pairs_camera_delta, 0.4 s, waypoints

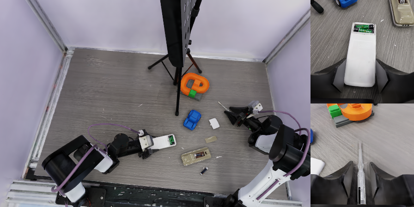R 367 33 941, -63 -66 41, 77 -55 31, 33. L 0 184 872, 91 -14 38, 29 88 -38, 56. Camera 892, 1 -40 -92

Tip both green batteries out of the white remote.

R: position x=-1 y=-11 z=-26 rotation rx=+2.3 ry=+0.2 rz=-1.5 grip=+1 | L: position x=-7 y=+1 z=+10 rotation rx=-0.3 ry=-2.5 rz=-0.6 grip=-40
